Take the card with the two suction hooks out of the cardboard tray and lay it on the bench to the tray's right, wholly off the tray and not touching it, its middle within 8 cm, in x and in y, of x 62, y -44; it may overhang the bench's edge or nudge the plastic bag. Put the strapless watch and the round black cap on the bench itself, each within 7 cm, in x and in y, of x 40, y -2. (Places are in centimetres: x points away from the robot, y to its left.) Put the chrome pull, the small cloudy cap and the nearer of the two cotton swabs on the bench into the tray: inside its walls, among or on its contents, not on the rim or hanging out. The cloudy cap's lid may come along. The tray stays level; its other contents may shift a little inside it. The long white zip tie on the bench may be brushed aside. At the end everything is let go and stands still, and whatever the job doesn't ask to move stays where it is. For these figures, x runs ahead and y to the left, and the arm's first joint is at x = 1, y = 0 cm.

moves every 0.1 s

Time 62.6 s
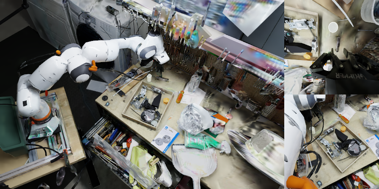C555 R530787493519598496529498596046e412703442

R512503503499498502500
R511503502499498502500
R509503501499498503500
R506503499499498503500
R504503498
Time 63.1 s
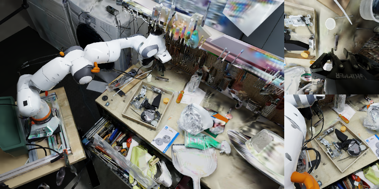C555 R533787494519598496528499596046e414709444

R502503497
R501503496
R500502496
R500501497
hold
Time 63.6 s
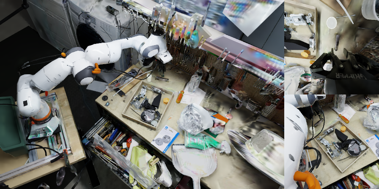C555 R533788493517598495527501596046e415711445

hold
hold
hold
hold
hold
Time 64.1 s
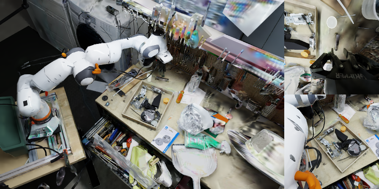C555 R534787493517598495527501596046e415712445

hold
hold
hold
hold
R503511498500502498490
R506523498499503497490
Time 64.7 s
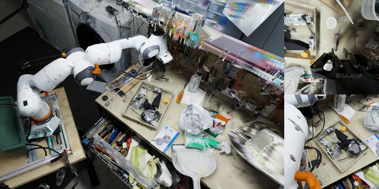C555 R533788493516599495527500596039e415712445

R507534498499504496493
R508541499499504496500
R507537501500503496500
R506529501500502496500
R506518501500502496500
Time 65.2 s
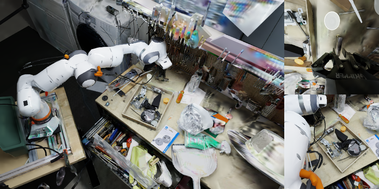C555 R534801493517598494529501596035e416717445

R505511501500502496500
R505505501500502496465
R504502501500502497465
R504502500500502497468
R504502500500502497478
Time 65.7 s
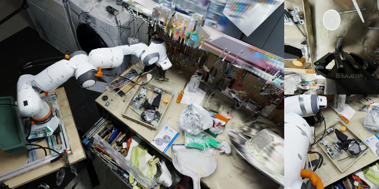C555 R534802493517598494529501596016e416718446

R504502500500502497484
R504502500500502497484
R503502500499501497484
R502502499
R500502499
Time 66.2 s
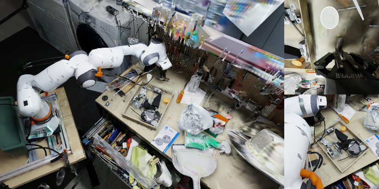C555 R536802493520598494530500595016e416718446

R499502499
R498502498
R498502498
R498502498
R498502498
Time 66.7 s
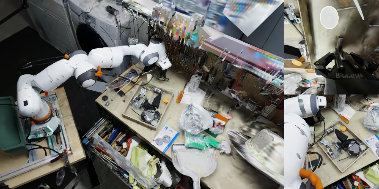C555 R536802493521598494530500595016e416717446

R498502498
R498485498
R498468498
R498457498
R497448497
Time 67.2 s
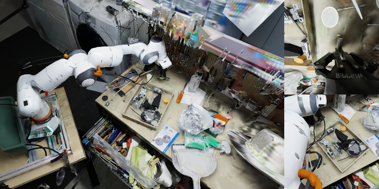C555 R536798493521597493531500595016e415715445

R493452494500496502490
R491460491500491502490
R487472486501484503490
R485479482501478503490
R484484481502474502490
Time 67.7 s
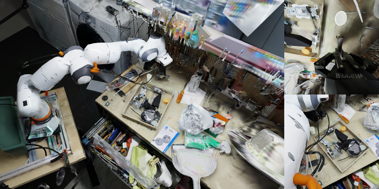C555 R534789488521598494517503598016e413705442

R482485481503472502490
R480485481503471501490
R479485482503471501490
R479484483503471501490
R480483483503471501490
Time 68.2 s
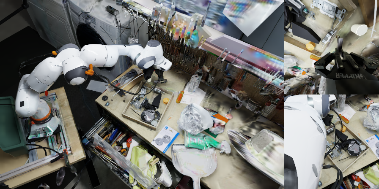C555 R529790478520598500484503599016e410694432

R481483484504471500490
R483483484504471500490
R484483483504471500490
R485482483504471499490
R486482484504471499490
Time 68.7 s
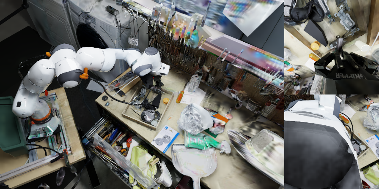C555 R522790469516598507451502587016e407687423

R487481484504471499490
R488481484504471499490
R490481485504471498490
R491481485504471498490
R491480485504471498490
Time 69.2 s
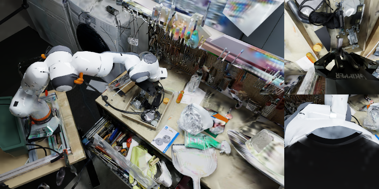C555 R516791460511599513424500565016e404683415

R493483487504473498490
R494485488504474498490
R497492493504481498490
R500498498504488498490
R504503503504494498490
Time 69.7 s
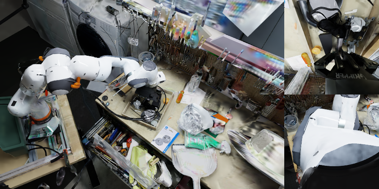C555 R511794453507599515411499545016e403682410

R508505507504496497490
R512505508504497497490
R513505507504498497490
R513505506503498498490
R515503505503498497490
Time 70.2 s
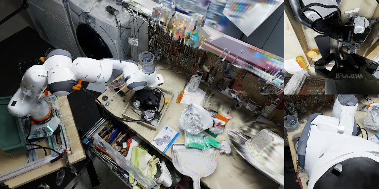C555 R509800454506598517410498544016e404684409

R517500505503498497490
R518498505502498496490
R518498505502498496490
R518501505502498496490
R518501505502498496490
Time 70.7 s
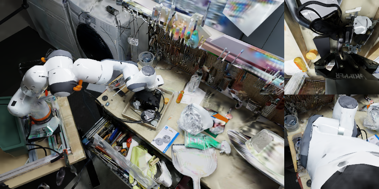C555 R509801454506598517410498544016e405684409

R518500505502499497490
R518500505502499497490
R518499505502499497490
R518499506502499497490
R518499506502499497490
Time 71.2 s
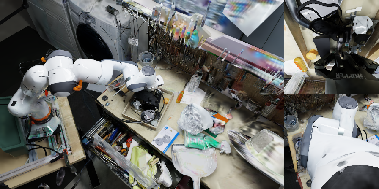C555 R509802454506598517410498544016e405684409

R517499505502499497490
R517499505502499497490
R517499505502499497490
R516499505502498497490
R514498505502499498490
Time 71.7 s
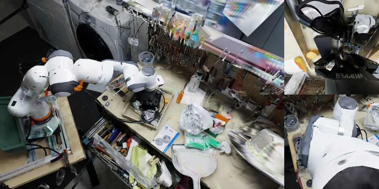C555 R511802454507598518410499544016e405685409

R513498504
R511498503
R507498502
R504498501
R502498501
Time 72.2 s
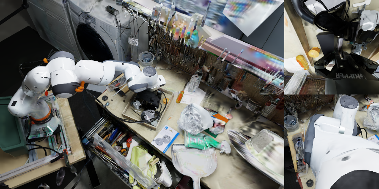C555 R513802455509598519410500543016e406687409

R501498501
R500498501
hold
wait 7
R499498500500500500514
R499498500500500500508
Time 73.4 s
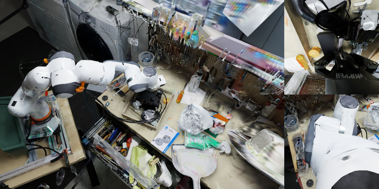C555 R514802455509598519410500543020e407687409

R498496501500500500508
R497495501
R497481500
R498467499
R496459501
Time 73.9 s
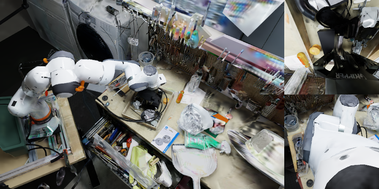C555 R515799457510597520410500543024e406686410

R493455502
R489460507497504503500
R488466511496508504500
R487475520495515505530
R487482528494520506530
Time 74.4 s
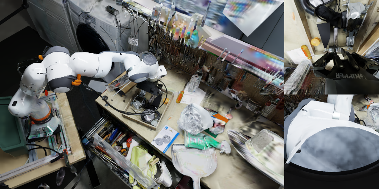C555 R514787463509598519413499550031e403682414

R487487533493523507527
R489490534492525507518
R491491533491526506509
R494492531490526506500
R497494517492519504500
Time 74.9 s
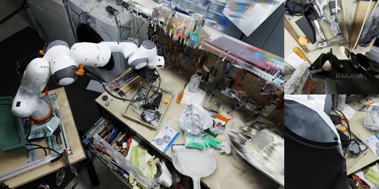C555 R510783480505599511430496572054e403682424

R500496515493518504500
R501499512493517504500
R502500512493517504500
R502500508494513502500
R502500507494511502500
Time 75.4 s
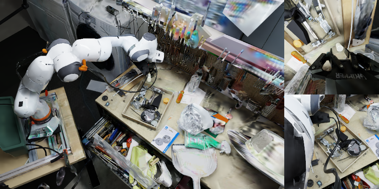C555 R509782489503600507443496582054e404685431

R502499504495511502500
R502499502495510502500
R502499502495509501500
R502499501495509501500
R502499500495509501500
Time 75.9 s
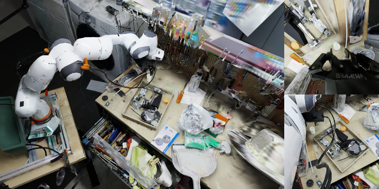C555 R508782493501600505451496587054e405688434

R501499500494508502500
R501499499494508502500
R502500497495506501500
R503500494496505500500
R503500491496504500500
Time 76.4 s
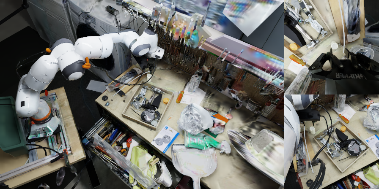C555 R508782496500600504455497589054e406689436

R503500489496503500500
R502500490496503500500
R502500490496503500500
R501500492497503500500
R501500495
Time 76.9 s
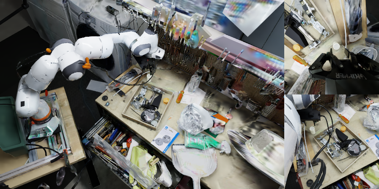C555 R509782494500600501457499590054e406690436

R500500498
hold
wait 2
R500509500
R500518500
R500518500
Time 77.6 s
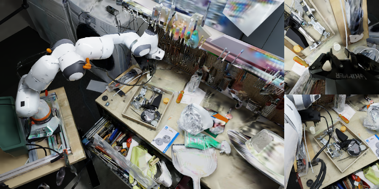C555 R508784493499600500458500591054e407690436

R501520501
R502519502
R503517502
R503514502
R503512502
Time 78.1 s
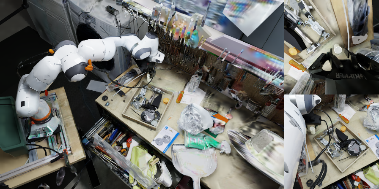C555 R508790493498600499458500591054e408693437

R502511502
R502511502
R502512502
R501512501
R501509501
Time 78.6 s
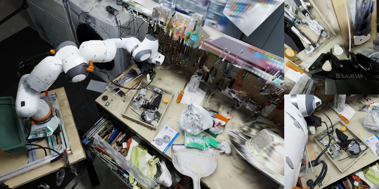C555 R508794493498600499458500591054e409694437

R501506501
R501503501
R501502501
hold
hold
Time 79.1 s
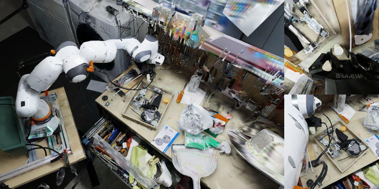C555 R509795494499600500458499591054e409695437

hold
R498498498
R498496498
R498496498
R498496498
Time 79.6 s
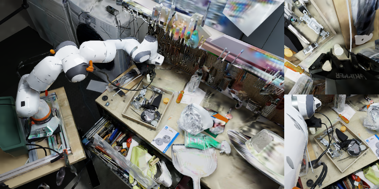C555 R509795494500600500458500591054e409694437

R499498499
hold
hold
hold
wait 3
R500500501500500500460
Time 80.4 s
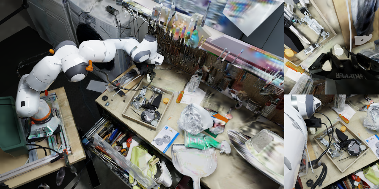C555 R508795493500600500458500591052e409693437

R500499501500500500460
R500499501500500500460
R500499501500500500460
R500499501500500500466
R500499501500500500467
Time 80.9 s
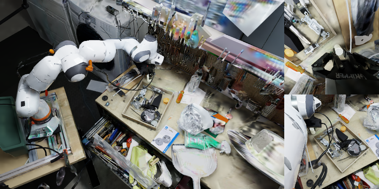C555 R508795493500600500458500591033e408693436

R500482501500500500467
R500464501
R500457499
R497456496
R495466491500501502490
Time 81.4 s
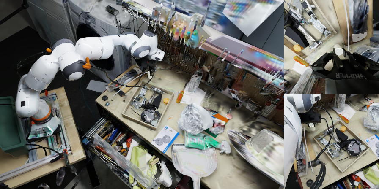C555 R510784492503600499458502591033e406690436

R494477485501502503490
R494488474501504503490
R492496464501505504490
R491499456501505503490
R490499453501506503490
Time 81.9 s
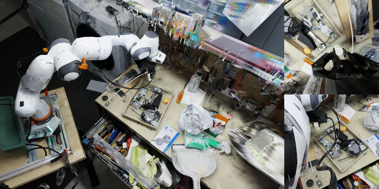C555 R510780481501600499465501594033e404685432

R491498453501505501490
R492497453501505501490
R492499460501504500490
R492502466502504500490
R493508477
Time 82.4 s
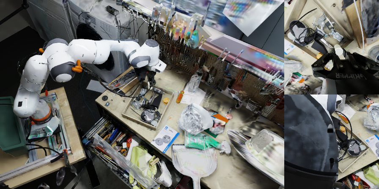C555 R509781465500600499473501596033e401681426

R494513484
R495519493
R496521498
R497521501
R499519502
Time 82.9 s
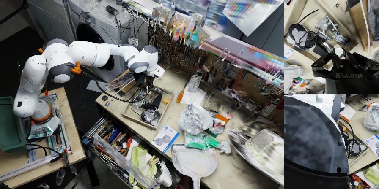C555 R507787461500600499474501597033e401680425

R501516503
R503514503
R503513503
R504513503
R504513503
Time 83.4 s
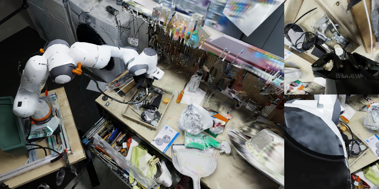C555 R507791461500600499474501597033e402681425

R504513503
R504511503
R504508503
R504505503
R504504503
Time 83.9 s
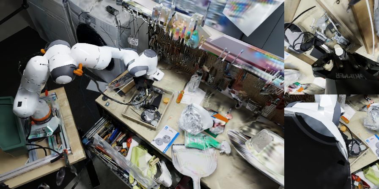C555 R507793461500600500475500597033e402682425

R504503503
R503503503
R503503503
R502502502
R502500502
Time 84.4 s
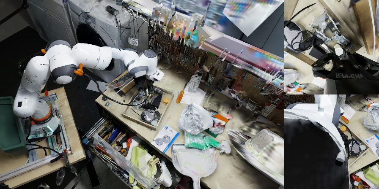C555 R507794461501600500473500596033e403682425

R502499501
R502499501
hold
hold
hold
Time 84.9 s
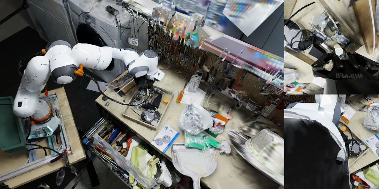C555 R508794462501600501473500596033e403682425

hold
hold
hold
R499499500499500501514
R499499500499500501512
R498498500499500501512
